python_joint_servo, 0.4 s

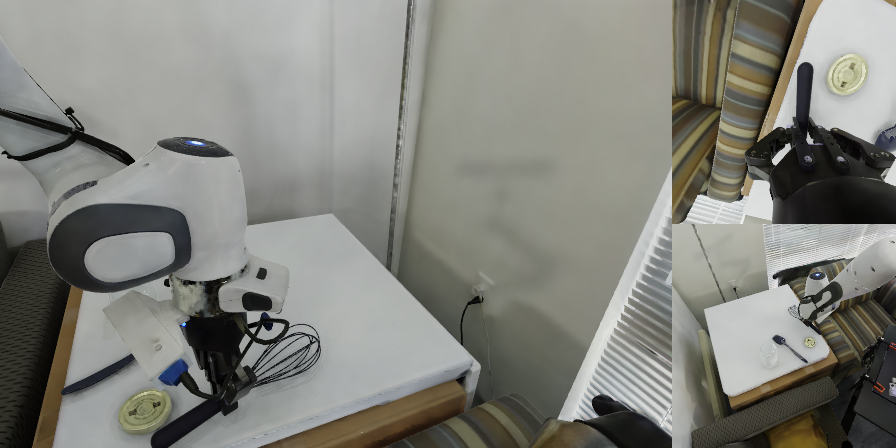R joints 18 44 -20 -115 32 152 -13, 576 -50 36, -2 -1 -100, 25 97 -2, 22. Camera 334 -360 492, 76 47 -45, 54 -84 4
arm.servo_j([0.316, 0.771, -0.357, -2.004, 0.557, 2.659, -0.222])
arm.gripper.move(0.022)

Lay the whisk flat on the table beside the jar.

arm.servo_j([0.278, 0.780, -0.314, -2.020, 0.573, 2.711, -0.283])
arm.gripper.move(0.000)
